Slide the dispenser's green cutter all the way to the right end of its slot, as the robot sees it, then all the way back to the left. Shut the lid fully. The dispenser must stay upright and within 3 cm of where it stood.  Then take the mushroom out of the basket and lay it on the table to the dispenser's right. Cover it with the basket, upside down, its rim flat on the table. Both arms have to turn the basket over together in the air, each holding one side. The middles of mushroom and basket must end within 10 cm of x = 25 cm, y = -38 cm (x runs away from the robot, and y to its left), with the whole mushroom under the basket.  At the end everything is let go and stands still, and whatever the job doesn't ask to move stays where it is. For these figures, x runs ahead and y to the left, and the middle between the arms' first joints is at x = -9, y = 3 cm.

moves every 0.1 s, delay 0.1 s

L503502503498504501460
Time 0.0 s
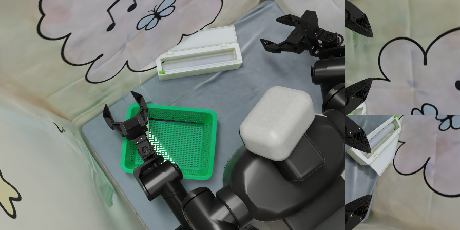C579 R586802387438560551564500577093e645792285 L453804327454528584588500548092e531794203

L506504505496508502460
L512508511492516504460e453493484
L518511515489523505470e437489485
L518513516486527508485
L520514518486528508493
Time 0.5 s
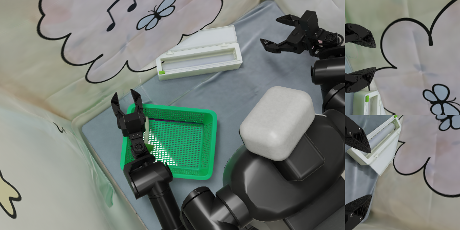C579 R586802387438560551564500577093e645792285 L460809332476538590597510522044e513791199

L520514519486528508500
L519515518486528508500
L519514518486528508500
L519514519485529508500
L519514519486529508500
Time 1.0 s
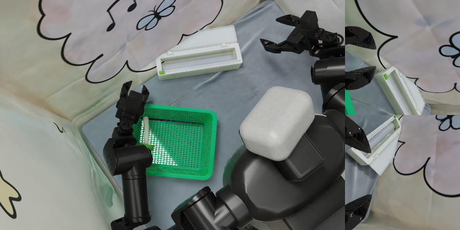C579 R586802387438560551564500577093e645792285 L472817340516560579592520466040e482780208

L518514519486528509500
L520515519486528508500
L521513520486529507500
L520514520486528507500
L520514520487528508500
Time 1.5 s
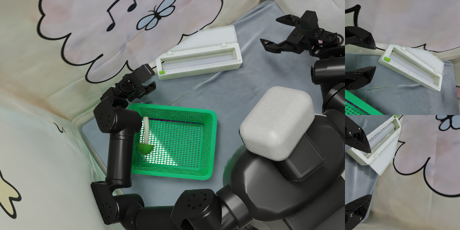C579 R586802387438560551564500577093e645792285 L483824349540580544558515420040e469769235

L519514519487527507500
L517513518487525507500
L511509514491517505500
L508505510494511503500
L502503503497505502500
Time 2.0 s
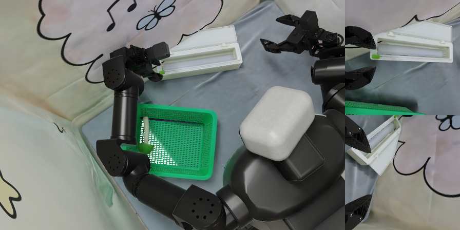C579 R586802387438560551564500577093e645792285 L492831356543590509519501402040e473762264

L501500502
hold
hold
L501504500500500500494
L502507501500500500494
L503513501500500500495
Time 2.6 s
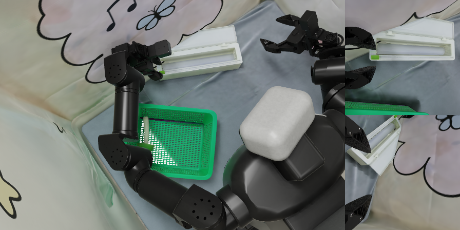C579 R586802387438560551564500577093e645792285 L492832357542591507516500401037e475761267

L504516501
L504516500
L503513500
L501509500
L501506500
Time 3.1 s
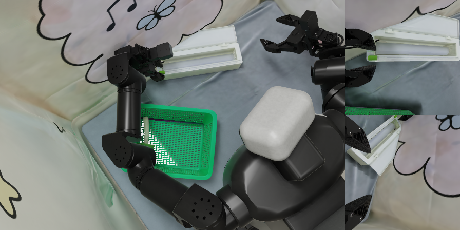C579 R586802387438560551564500577093e645792285 L493838357542591507516500401034e477762268

L501503500
hold
hold
hold
L501500500500500500472
L501500500500500500472
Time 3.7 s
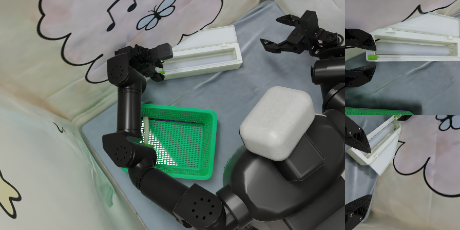C579 R586802387438560551564500577093e645792285 L494839357542591507516500401030e478763269

L500500500500500500481
L500500500500500500495
L500500500500500500495
L500500500500500500495
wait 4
L508500501
L516500503500500499490
L534500506501500496490
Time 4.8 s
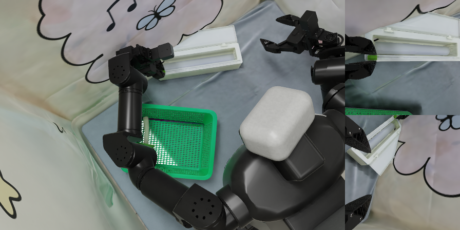C579 R586802387438560551564500577093e645792285 L495839357542591507516500401012e479763269

L547500507501500495490
L555500509501500495490
L557500509501501494490
L558500509501501494490
L558500509501500494490
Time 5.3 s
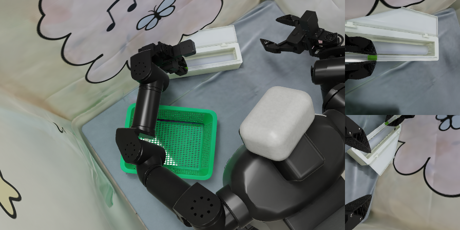C579 R586802387438560551564500577093e645792285 L520839361549587508516499401012e485768271

L559500509501500494490
L558500509501500494490e519503512
L558500509501500495490e519501513
L556500507501501496490
L554500507501501495490
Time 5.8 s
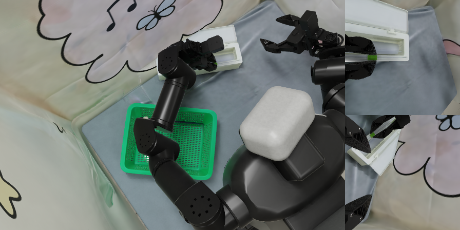C579 R586802387438560551564500577093e645792285 L549839366557581510517500401012e495770277

L552500507500501494490
L541500505500500496490
L525501503500501500490
L513501502
L501503499501502503490
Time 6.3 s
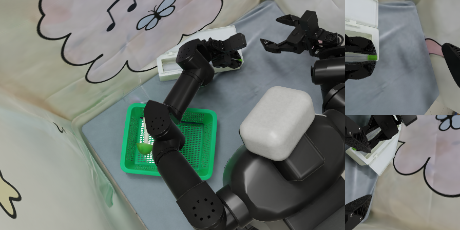C579 R586802387438560551564500577093e645792285 L571838369565576511518499402012e500763284

L501500500
hold
hold
hold
R498504502496500503460 L492499499
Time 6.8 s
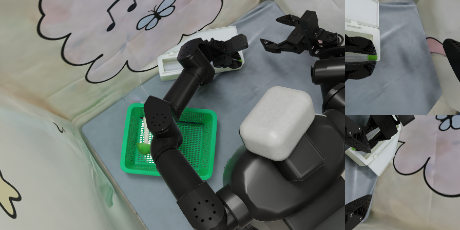C579 R586802387438560551564500577093e644793286 L571839369564576511517500401012e498761286

R496509504492500507460 L484499498500500501490
R495516509485500514460 L467500496500500503490
R493523512478501519469 L455500494499500505490
R493526517475502521483 L445500493499500506490
R490526517475501522491e490501537 L442500493499500506490
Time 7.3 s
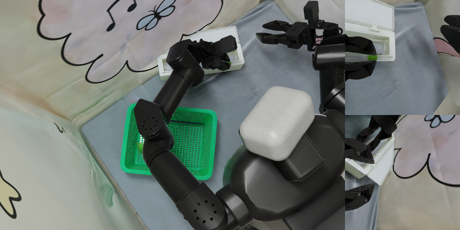C579 R582810390424555535559535573044e639794294 L557839367560579510516500401012e491759283

R491527517474501523500e494498537 L441500492499499506490
R493528517473501522500 L441500492499499506490
R492527516474501521500 L441500492499500505490
R491525515476501521500 L441500492499500505490
R493518512482500516500 L441500492499499506490
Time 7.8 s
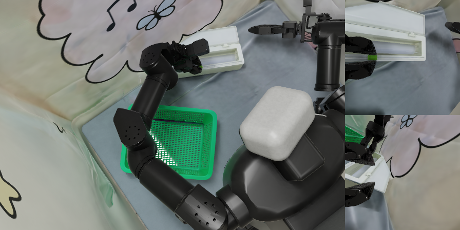C579 R577824397406531514534583544038e635793312 L528839362553585508516500401012e479754277

R495513508488500510500 L441500492499499506490
R497505504495500504500 L443500492499500506490
R499502501 L445500493499500505490
Re507498501 L457500494499499504490
Re507498501 L466500495499499503490
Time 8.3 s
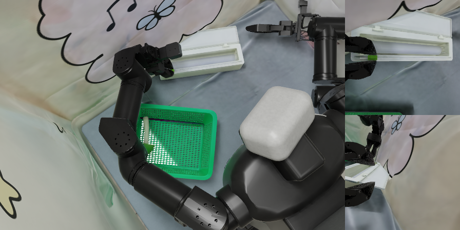C579 R575828400403521510523592531038e634791321 L501839358545589507515500401012e473751272

R501502498 L480500497
R500501498 L487500498
R499499500 L494500499
L496500499
L497500500
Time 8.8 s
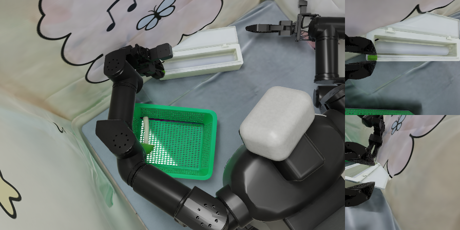C579 R575829399403521510523592531038e635790321 L494839357543590506515500401012e472750272

L497500500
L497500500
L497500499
L498500499
hold
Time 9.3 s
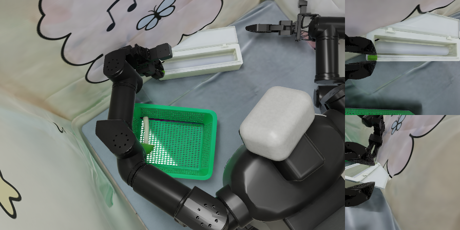C579 R575829400403521510523592531038e635790321 L494839357543590506515500401012e472750272

hold
hold
R498505500496501501500 L499500500500500501533
R495509501492502501500 L500500500500500501533
R489515503485504502500 L501498501500500500527
R484520504480505503500 L502497501500500500511
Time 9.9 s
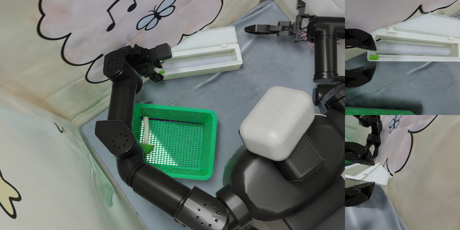C579 R574832400403521510523595522038e633790323 L493839357542591506516500401038e472750271

R481519504482505503500 L502489500
R480515505486504502500 L502480500
R481506504494501502500 L501472495501495499500
R482499503501499501500 L500468489502490498500
R487494500511496500500 L499473476503482497500
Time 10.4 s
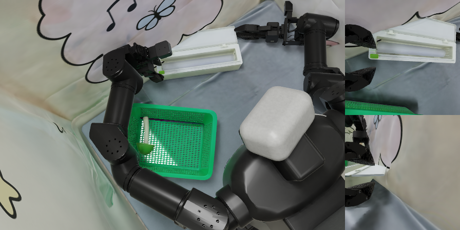C579 R565840401403521511521598499038e627787331 L492831355542590509522499403044e467747265

R491489498519492499500e511505489 L499477468503475496500
R496487495525490498500e519505485 L499482459502472495500
R500489492528488497500 L499482458503470494500
R501489489529488498500 L498487454501470498500
R501490489530489499500 L496490453499471502500
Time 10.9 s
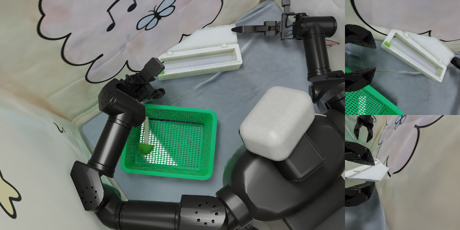C579 R562834400402520504520588542038e632789325 L490822338537587533568499427044e456746238

R502491487529490499500 L497496451495474507500
R502492487529491498500 L495501449492474511500
R502493486530491498500 L497502450491475513500e514534498
R502494484530492498500 L495504445489472515500e506514496
R502495483529492497500e518500479 L492506436486469517500e499498491
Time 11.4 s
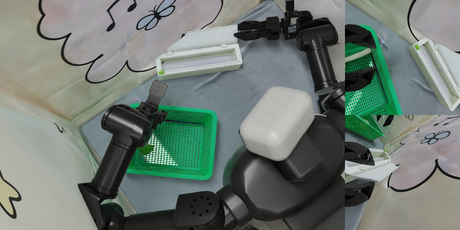C579 R563829395403522500511550586038e639792315 L487822316509593536593505463044e457751226

R502497482529492496500e520498482 L488507424483465520500
R504499481529491495500 L486507425482467518500e496487485
R504502480528491494500 L484507428482471517500e496487486
R505503483529491494500 L487505444485480512500e496487491
R505504483529490494500 L494504467491492506500
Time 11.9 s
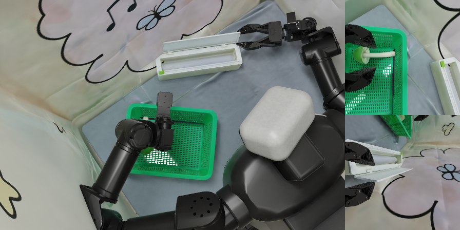C579 R565827387405531499498495600038e646791306 L484825298481596521598520496044e456749223

R504506486528489494500 L499502491
R503507488528489495500e511495504 L501500500
R501506492528489496500 L502500500e497490503
R500507493527488497500 L502499500e496488503
R499506494528490499500
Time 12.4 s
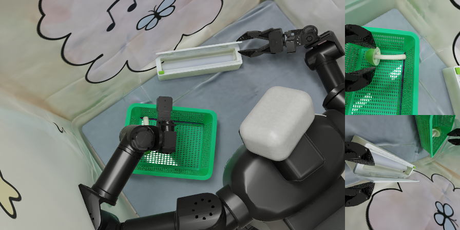C579 R566829380408539500476445580038e651789306 L483825292477596516597523499044e455746222

R499506495528491500500
R504506495523494501500
R507504498518497502500
R512500500510499501500 Le496489503
R516495503504500501500 Le496488503
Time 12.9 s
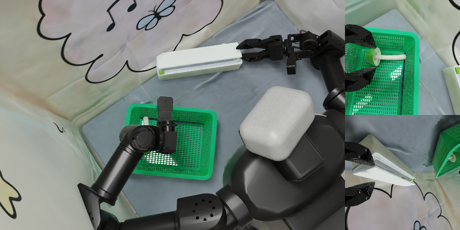C579 R567832376408538503468417546038e650789308 L483825292478596516597523498044e454745222

R519485502
R520478502e526488495
R516479501e525487495
R511483497
R505492497
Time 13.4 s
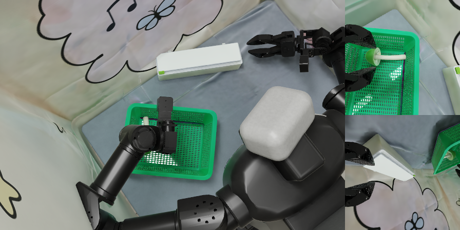C579 R575823377407537505469416544038e658786307 L483825292477596516597523498044e454742223

R502498499 Le498493502
Le498493502
hold
hold
hold
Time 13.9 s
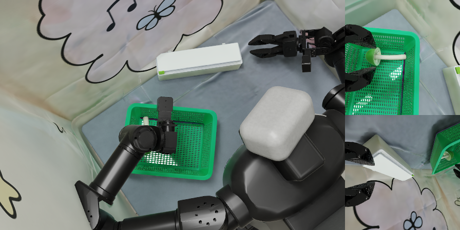C579 R576822376407537504468416544038e659785307 L483825292477596516597523498044e453741223

hold
hold
hold
hold
hold
L499506501500499500500
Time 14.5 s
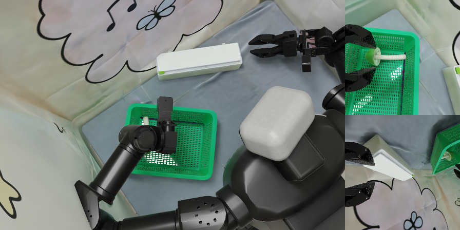C579 R576822377407537504468416544038e659785307 L483825292477596516597523498044e453741224

L498511502
L496522502498498500500
L493530503498497500500
L492537504497496501500
L492540504497496501500
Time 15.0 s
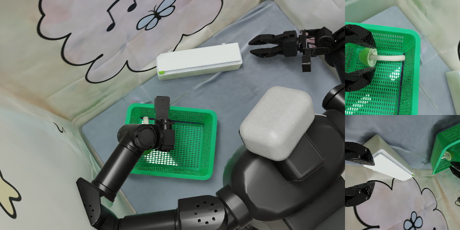C579 R576822377407537504468416544038e659785307 L480835294476596514597524502044e454744226

L494537503497497500500
L494533502498497500500
L495525502
L497520500
L498513500
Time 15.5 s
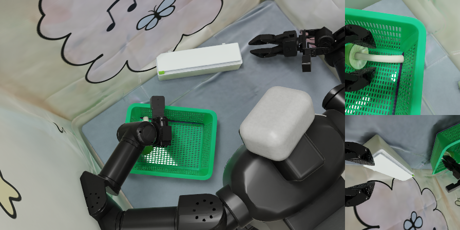C579 R576822377407537504468416544038e659785307 L477851296474596511597525505044e457751231

L499508500
L500504500
hold
hold
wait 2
L500500500499500500460
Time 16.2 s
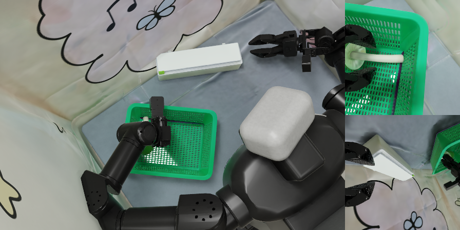C579 R576822377407537504468416544038e659785307 L476853297475596510597525505044e457752231

L500500500499500500460
L499499500500500501465
L499499499500500500485
L500500499500500500491
L500500500500500500491
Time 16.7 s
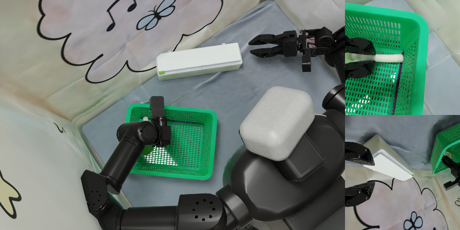C579 R576822377407537504468416544038e660785306 L476854296475596510597525505009e457752232

L500500500500500500491
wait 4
R494495496497501498506 L501494500
R487489491494501497506 L502488500
R473477478489500496505 L502474501
R464470471484501494500 L502464501
R456464464482500494500 L502457502
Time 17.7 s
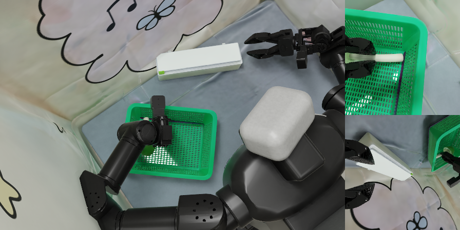C579 R570816373410544503465425557044e661784302 L478847295475596509597525505009e456749231

R454464463481501494500 L503455502
R451469462480501494500 L504456506503503502491
R449474461479501493500 L505458509504506503491
R446480460478501493500 L509463517507514506491
R443482460477501493500 L511467526510520509491
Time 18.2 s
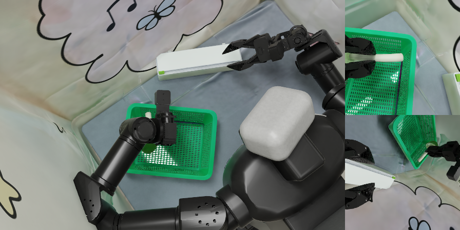C579 R547804356418555487461461583044e654788301 L481826297473595514596528499009e454742230

R445485461478501493500 L515474530512525509491e498487514
R447484463479501494500 L516478532513528510491e498488512
R460488471485500495500 L516485527512528511491
R471491480491499497500e475498524 L517489526512528511491
R486497491495500499500e492497515 L517491525512528511491
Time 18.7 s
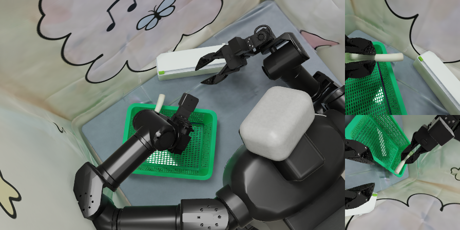C579 R524798340424557470462499593044e633793314 L487815313470582549580549465009e453738234

R496499498 L518492525512528510491
L517493523511527510491
L517494521511528511491
L518495520511529511492
L518496519511530511492e496476482
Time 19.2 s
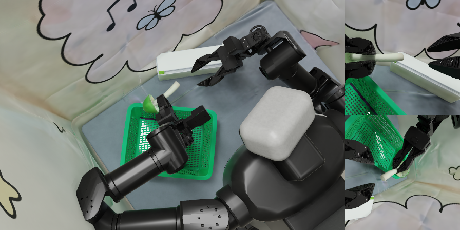C579 R522798339424557468462501593044e632792317 L495810328486564576548571449009e453738229

L515500512508524509492e497481487
L508504505505517507492
Re502498505 L500506499500506503492
Re502498505 L497503499
hold
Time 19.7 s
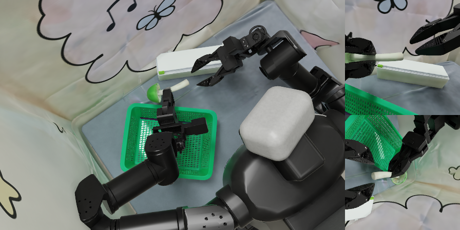C579 R521798339424557468462501593044e632792318 L500809333503555583525581446009e451731225

hold
hold
hold
hold
hold
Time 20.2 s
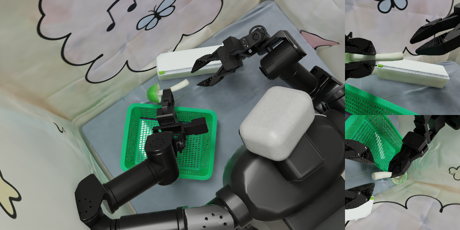C579 R521798339424557468462501592044e632792319 L500809333502555583525580446009e451731225

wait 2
R496502499501498498500
R492505498502497497500
R485509497502495495500
R481512495502494494500
R481513494502496496500
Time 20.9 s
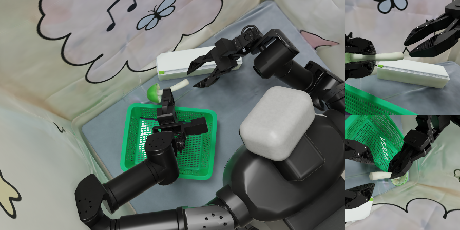C579 R517800338429562466457501590044e629791323 L500809333502555583525581446009e451731225

R482514493501497498500
R485514492
R487512494
R491509495
R494506497
